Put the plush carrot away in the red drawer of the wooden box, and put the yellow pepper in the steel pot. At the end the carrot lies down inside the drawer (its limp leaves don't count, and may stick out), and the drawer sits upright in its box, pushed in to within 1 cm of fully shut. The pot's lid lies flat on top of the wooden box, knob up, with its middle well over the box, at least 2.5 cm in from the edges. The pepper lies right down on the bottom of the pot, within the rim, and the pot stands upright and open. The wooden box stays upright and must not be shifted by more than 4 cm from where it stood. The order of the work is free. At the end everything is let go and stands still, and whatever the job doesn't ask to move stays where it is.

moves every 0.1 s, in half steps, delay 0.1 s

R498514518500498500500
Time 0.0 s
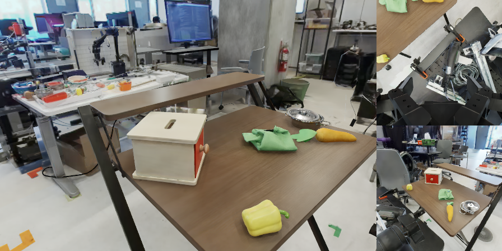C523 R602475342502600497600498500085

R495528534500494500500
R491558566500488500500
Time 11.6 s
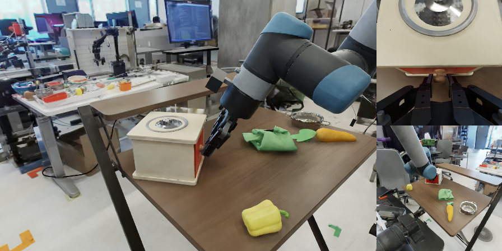C523 R504566374451587511522500598021

R540502489500500500479
R564500485
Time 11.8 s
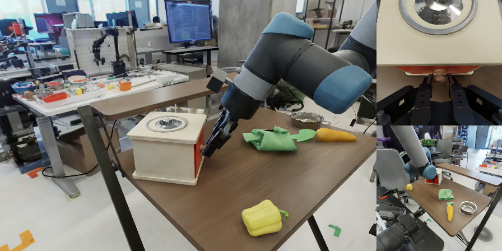C523 R507567373451587511522500598022

R570500485
R574500485
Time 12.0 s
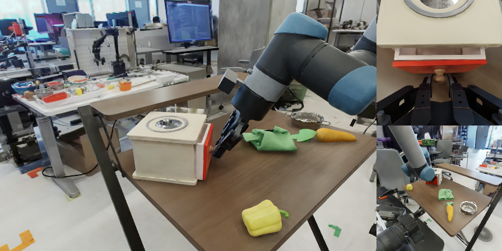C523 R513567371451587511522500598022

R572498485
R564498487
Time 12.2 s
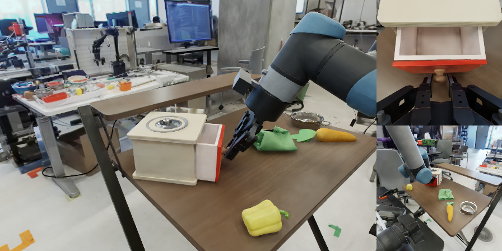C523 R519567370451587511522500598022

R556500489502500504490
R544502493502500506490
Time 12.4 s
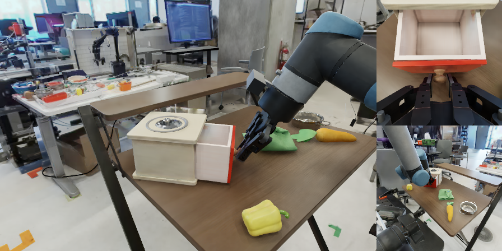C523 R525567369451587511522500598022

R540502493502500508490
R524502496
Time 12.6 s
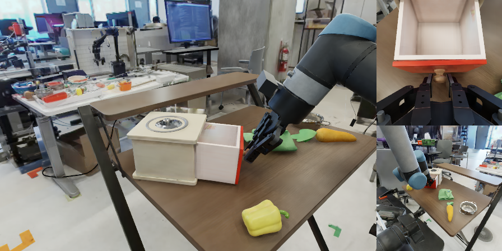C523 R528568368449585512522500597022

R512502496
hold
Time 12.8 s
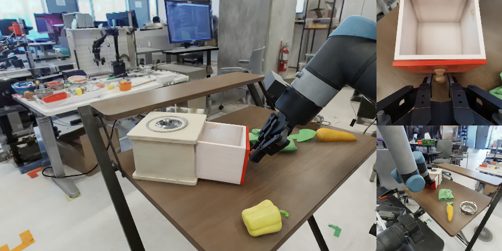C523 R530568368448585512522500597022

hold
R502500500500500500523
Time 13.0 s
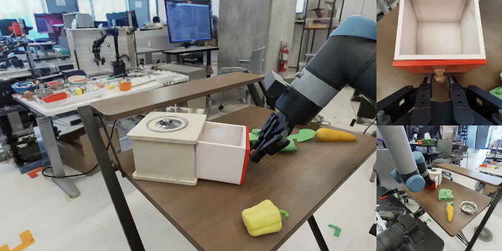C523 R530568368448585512522500597022

R502500500500500500523
R514480498500500500523
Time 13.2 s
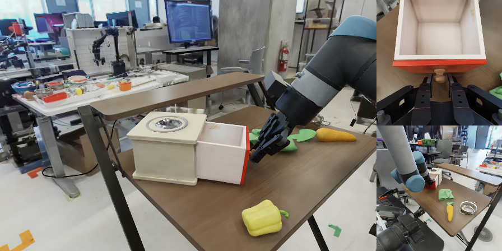C523 R530568368448585512522500597029

R526458496500500500515
R552438505498498494500
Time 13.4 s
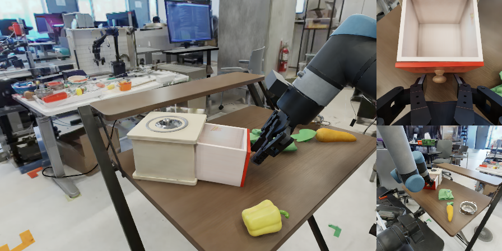C523 R532565367448585512522500597044

R570434515498498490500
R595444542498494480505
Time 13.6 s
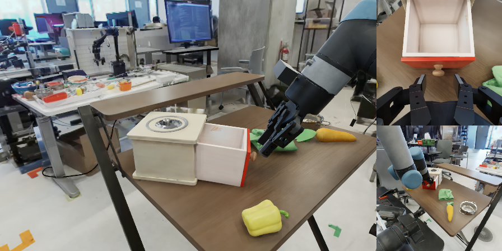C523 R538559368451586510521500598044

R609458562497494472505
R619472578495492466508
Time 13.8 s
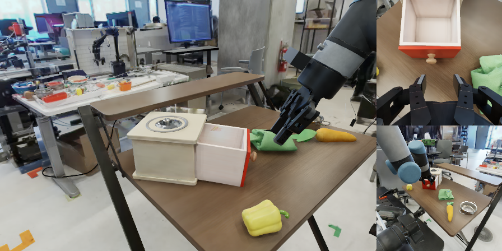C523 R547555373458590509519500598048

R619478580495494466500
R619488580495494468506
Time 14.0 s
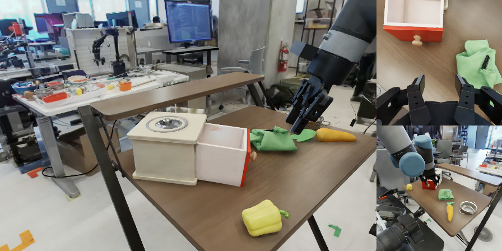C523 R558554380468594506517500599052

R620494582495494468500
R622504582495494470500
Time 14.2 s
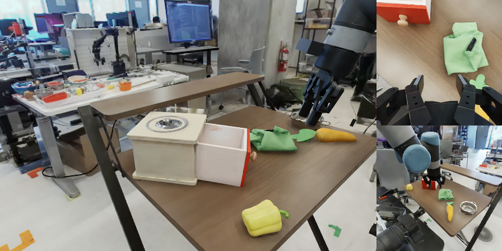C523 R569554387477597504515500599054

R620510582497494470500
R611516576498494474500
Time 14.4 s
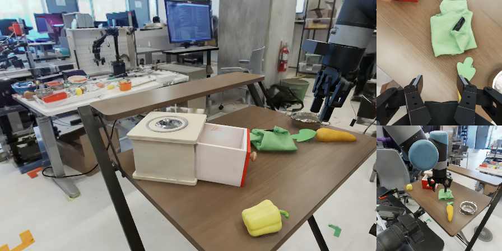C523 R580554394486599502513500599055

R603518570498494474500
R577514553498496482500
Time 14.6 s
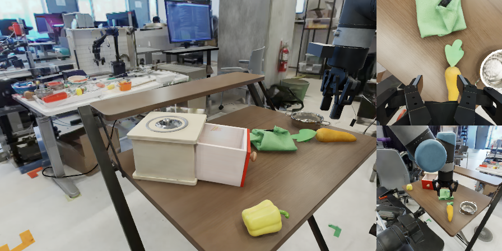C523 R589556400494600501511500599055

R555510537498498486500
R524504518498498494500
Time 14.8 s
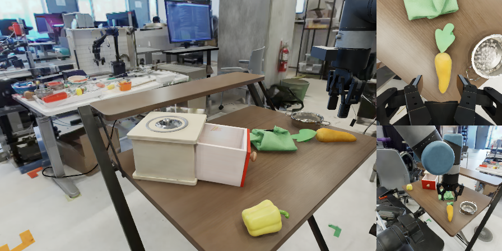C523 R595557404499600500510500599055

R512502510
hold
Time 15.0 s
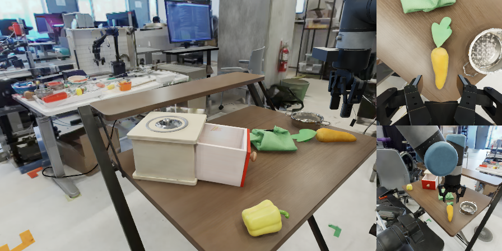C523 R596558404500600500510500600055

hold
hold
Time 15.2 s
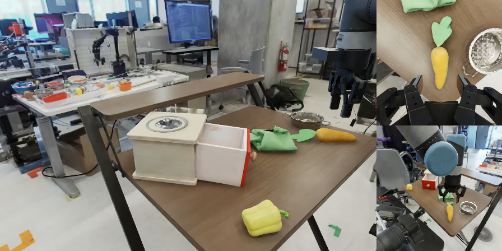C523 R596558405500600500510500600055

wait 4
R486510502497500472500
R472520503495500444500
R468528505495500432500
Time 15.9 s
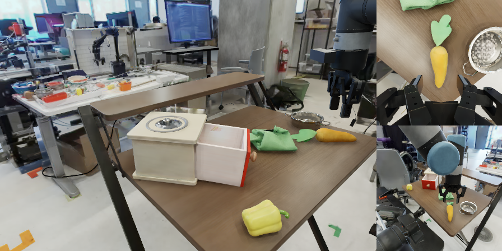C523 R594559405515599498510500600055

R474530502495500440500
R494542500497500466500
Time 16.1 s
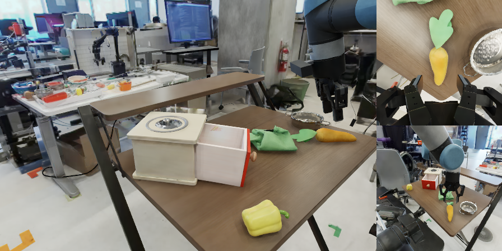C523 R592562406534594496510500599055

R508554498498500484500
R522558496
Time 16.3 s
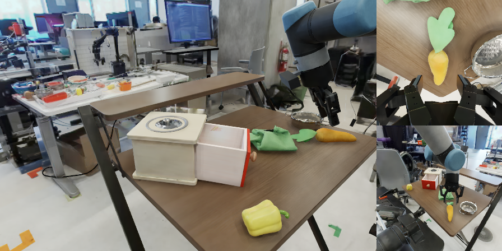C523 R593566406541591496510500600055

R522554496
R518542496500500500494
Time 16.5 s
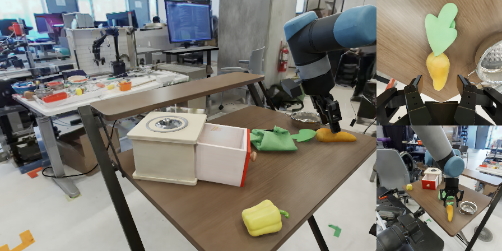C523 R594571406541591496510500599055

R516534496500500500494
R508518496500500500495
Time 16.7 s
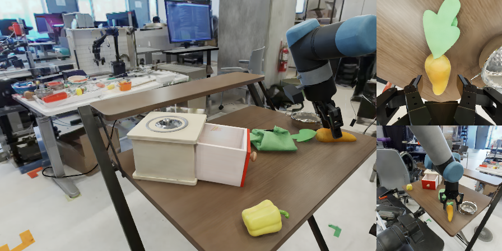C523 R596574406541591496510500599049

R506510496
R502502496
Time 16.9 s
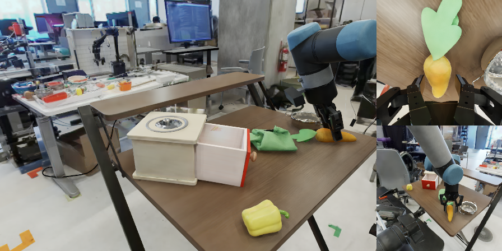C523 R596575406541591496510500599049

R502502496
R500502496
R500502496
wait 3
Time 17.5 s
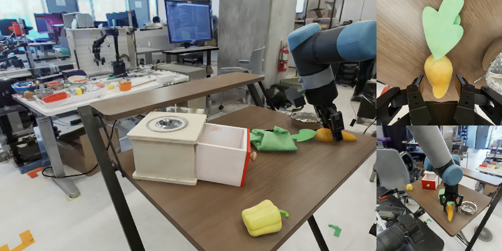C523 R596575405541591496510500599049

hold
R500500500500500500460
R500500500500500500460
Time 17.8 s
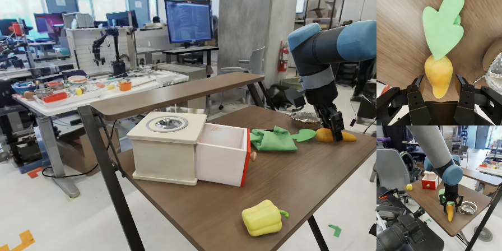C523 R596575405541591496510500599048

R500500500500500500460
R500500500500500500467
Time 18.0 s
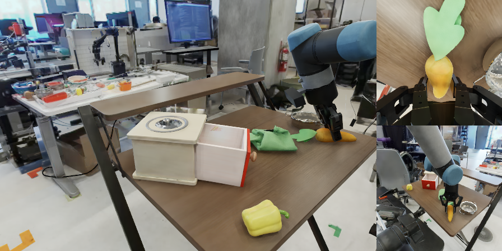C523 R596575405541591496510500599025

R500476500500500500476
R500452498500500500475
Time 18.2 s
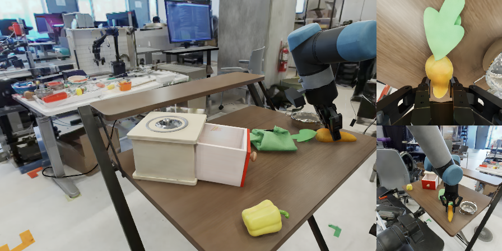C523 R596575405541591496510500599025

R488418494500500500475
R476404490
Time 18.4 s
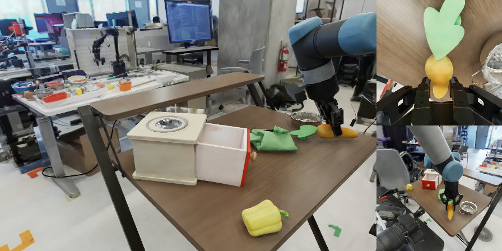C523 R596569405541591495510501599025

R454404485498468504490
R440416481494436506490
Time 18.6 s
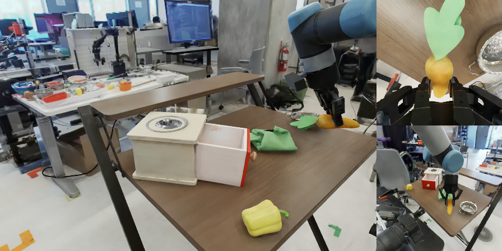C523 R593560403541591496507501600025

R418434473490410506490
R407442470490410506490
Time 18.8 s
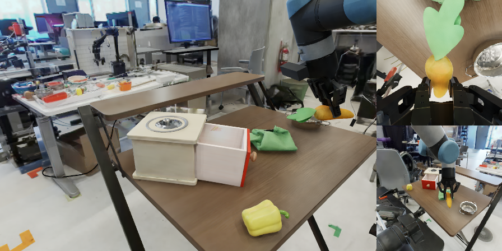C523 R586554401539592505479504598025

R399448464490412506490
R399450462492412506490
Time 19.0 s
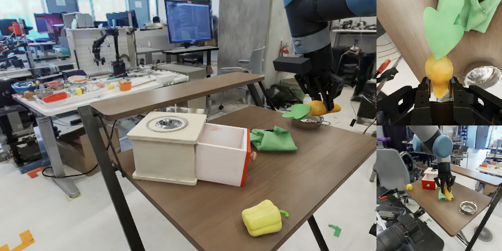C523 R577549398534593512452506588025

R397454460492412506490
R395460460490410506490
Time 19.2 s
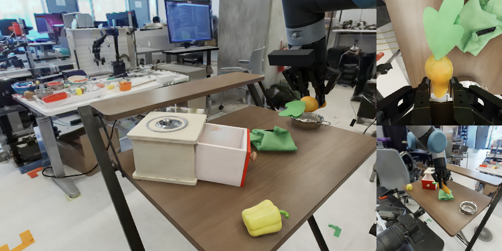C523 R568546394529594519430508571025

R391466458490412506490
R389472458490412506490
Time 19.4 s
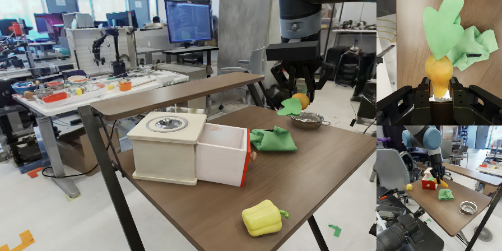C523 R559543390521595522413509548025

R385478458490412506490
R383484458490410506490
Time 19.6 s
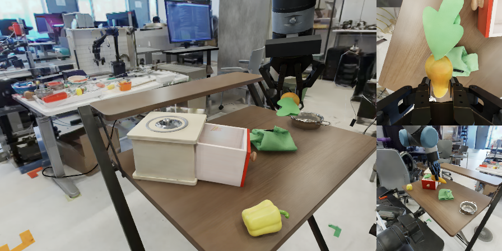C523 R549541386513596524403508522025

R381492456490410508490
R379496454490410508490
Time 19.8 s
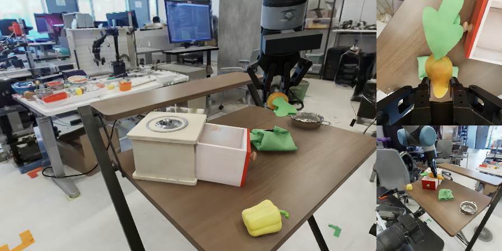C523 R538540382505597523400506493025

R383504456490416506490
R387508458492420506490
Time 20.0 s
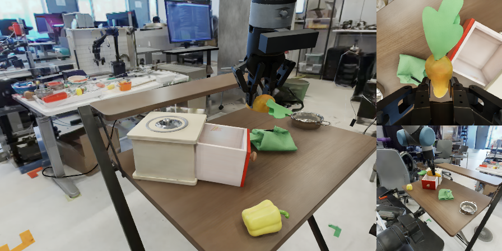C523 R528541378497598520406504466025

R413508468494440504490
R436504477496456504490
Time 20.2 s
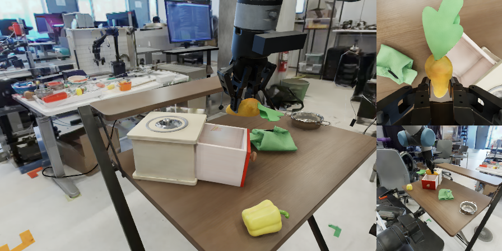C523 R519542374491598516416501446025

R468500491498480502490
R486500496498492502490
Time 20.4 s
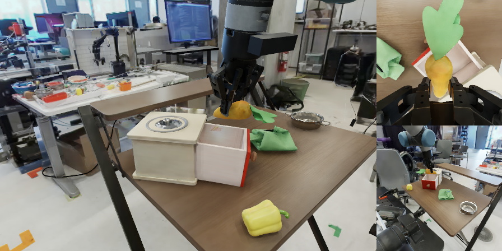C523 R515542373489598515421500439025

hold
hold
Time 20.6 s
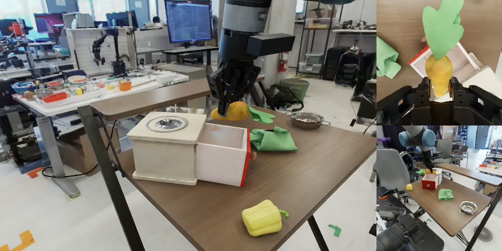C523 R515542373489598514421500439025

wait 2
R496522502
R496548504
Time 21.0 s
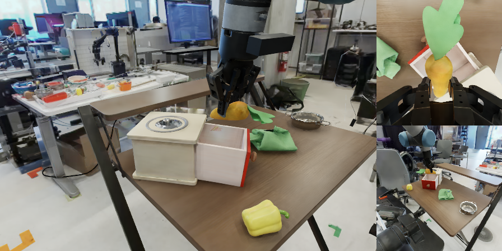C523 R515543373489598514421500439025

R492568504
R492568504500502500490
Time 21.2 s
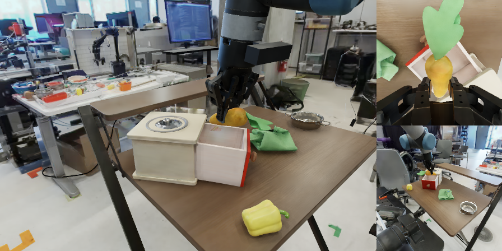C523 R514549373489598514421500439025

R490562502
R490556502
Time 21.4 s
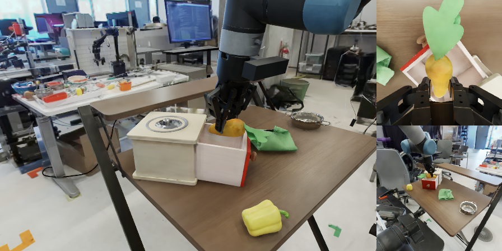C523 R514555373489598514420500440025

R492548502
R494544502
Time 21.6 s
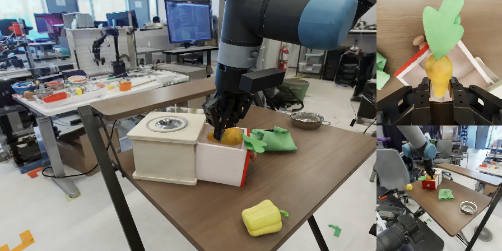C523 R513559373489598514420500440025

R496540502
R496538500
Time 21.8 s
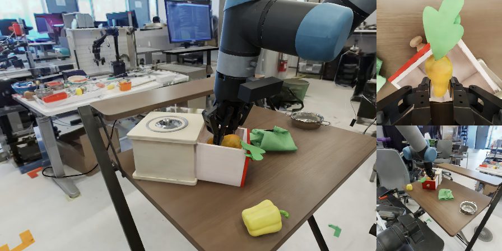C523 R513563374489598514420500440025

R498522500502500500515
R498508500502500500515
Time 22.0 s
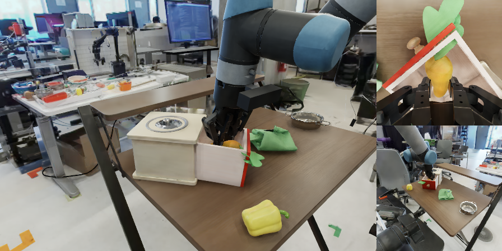C523 R513566374489598514420500440025

R498498502500500500515
R500500500500500500509
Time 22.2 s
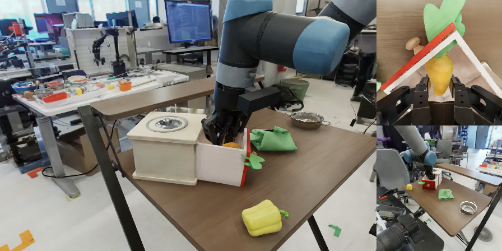C523 R513566374489598515420500440039

hold
hold
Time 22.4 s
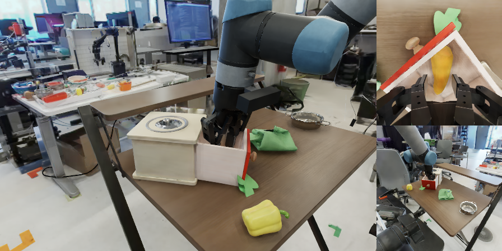C523 R513566374489598515420500440039

hold
hold
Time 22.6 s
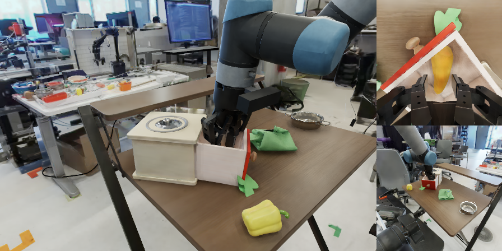C523 R513566374489598515420500440039

R502476500
R502452498
R506420498
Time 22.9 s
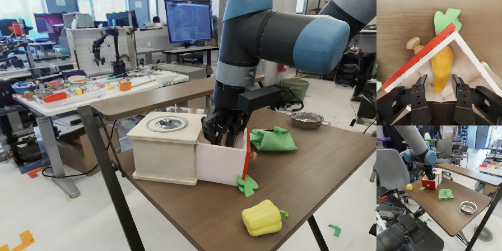C523 R513562374489598515420500440039

R510406498
R540418489506480508500
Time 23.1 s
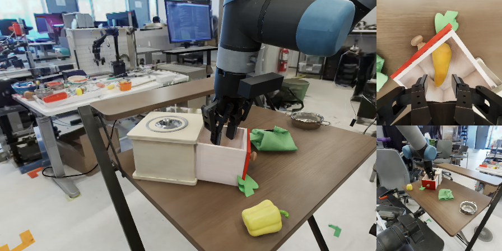C523 R513555373489598515420500440039

R568442481512458518500
R600480472519434528506
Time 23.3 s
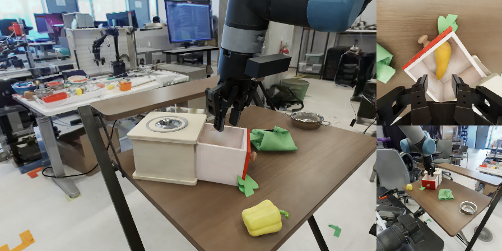C523 R519549372483597516427499431039

R605496470519426532506
R586532476519432530507
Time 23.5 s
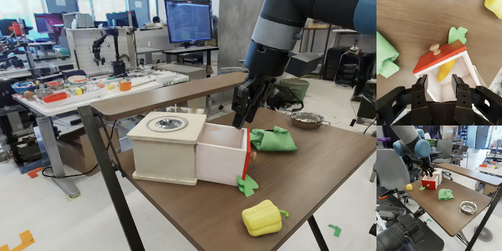C523 R528549369470594516445497416044

R558556483516442524500
R522582496512458518500
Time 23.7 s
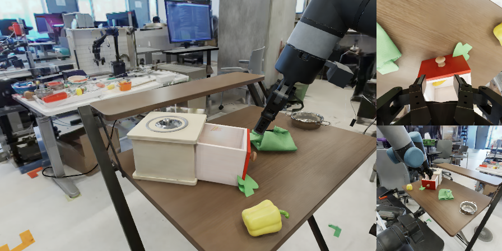C523 R534553367459590515462498407045

R504590498508468514500
R478570504504482508500
